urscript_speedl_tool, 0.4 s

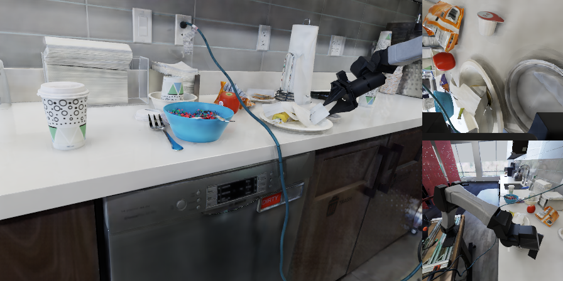R 407 182 886, -82 57 6, 57 82 5, 35. Camera 234, 3 35 94, 100 -8 0

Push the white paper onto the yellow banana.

speedl(in_tool([0.002, 0.001, 0.001, 0.00, 0.00, 0.00]), a=5)
rq_move(130)
